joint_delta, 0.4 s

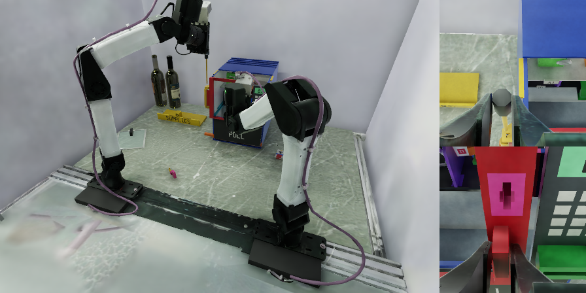R joints 47 95 51 40 45 3, 396 -55 216, 100 3 -5, 3 -100 -1, 10. L joints -38 94 110 -36 -37 -12, 416 115 410, 96 3 -28, 3 -100 -1, 13. Camera -447 -266 627, 77 29 -58, 35 -94 0

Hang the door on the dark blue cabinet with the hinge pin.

R493517482578498466490 L500500500500500500487
